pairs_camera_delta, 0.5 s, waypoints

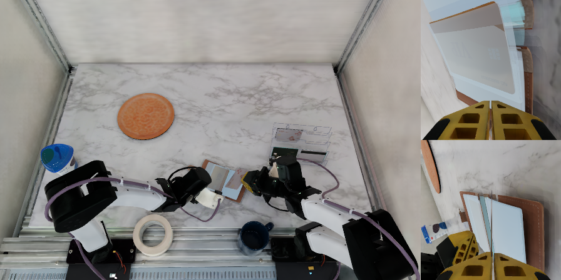R 110 133 968, -72 -7 69, 44 73 52, 0. L -24 134 995, 35 -14 93, -42 86 28, 0. Camera 944, 1 -51 -86

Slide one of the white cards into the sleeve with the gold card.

R: position x=-20 y=-1 z=-21 rotation rx=+7.6 ry=-7.6 rz=-2.9 grip=-1 | L: position x=-2 y=+8 z=+5 rotation rx=-1.3 ry=-0.3 rz=+1.0 grip=+1
